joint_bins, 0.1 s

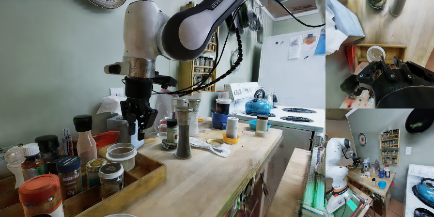R joints 24 22 22 -111 -19 136 -36, 465 439 135, 12 1 -99, -99 -4 -12, 38. Camera 79 723 301, 68 -70 -19, -72 -70 0

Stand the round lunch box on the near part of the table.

128 129 128 129 127 128 129 111
